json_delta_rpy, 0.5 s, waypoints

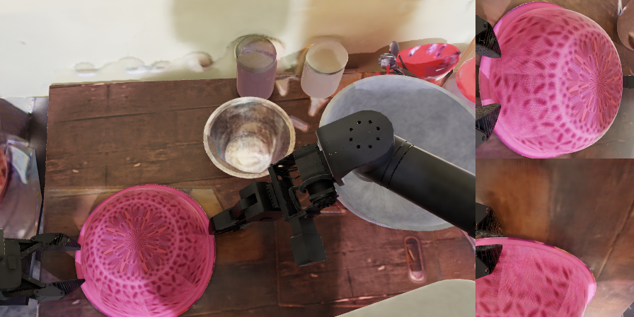R 365 92 15, -14 67 -73, -16 72 68, 9. L 311 345 21, 15 -70 -70, -98 -21 0, 56. Camera 148 59 819, 42 -2 -91, -5 -100 0

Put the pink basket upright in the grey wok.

{"right": {"position": {"x": -2.6, "y": 5.7, "z": -0.3}, "rotation": {"roll": -0.5, "pitch": 0.0, "yaw": -0.1}, "grip": 0.10}, "left": {"position": {"x": 1.5, "y": -14.6, "z": 1.3}, "rotation": {"roll": -0.8, "pitch": -0.2, "yaw": -0.4}}}
